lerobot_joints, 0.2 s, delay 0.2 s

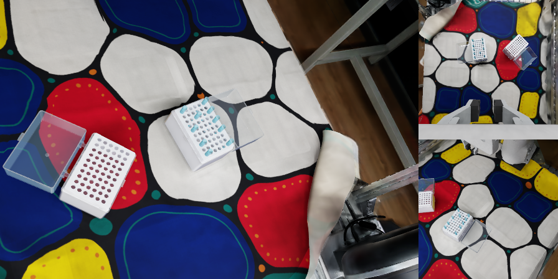R joints 0 -34 0 -159 -1 125 44, 342 -4 314, 1 -1 -100, 2 -100 1, 19. Camera 731 -380 761, -23 50 -83, 39 83 40
{"j1.pos": -0.4, "j2.pos": -34.4, "j3.pos": 0.1, "j4.pos": -159.3, "j5.pos": -0.8, "j6.pos": 125.5, "j7.pos": 44.2, "grip.pos": 24}

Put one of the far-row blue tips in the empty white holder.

{"j1.pos": 0.6, "j2.pos": -15.2, "j3.pos": 0.1, "j4.pos": -155.5, "j5.pos": -0.8, "j6.pos": 139.4, "j7.pos": 41.8, "grip.pos": 28}
